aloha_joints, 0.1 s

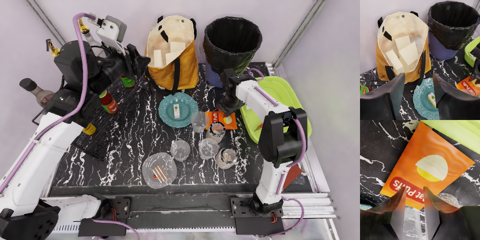R joints 12 121 96 -59 11 69, 408 -216 56, 14 -17 -97, -84 -54 -3, 26. L joints -21 84 88 -10 10 0, 427 109 406, 85 -52 -10, -52 -85 1, 45. Camera 28 -13 780, 43 1 -90, -1 -100 -2
[-0.375, 1.469, 1.536, -0.174, 0.182, 0.006, 0.52, 0.213, 2.111, 1.668, -1.025, 0.199, 1.208, 0.30]

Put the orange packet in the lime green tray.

[-0.375, 1.469, 1.536, -0.174, 0.182, 0.006, 0.52, 0.218, 2.136, 1.649, -1.045, 0.198, 1.221, 0.30]
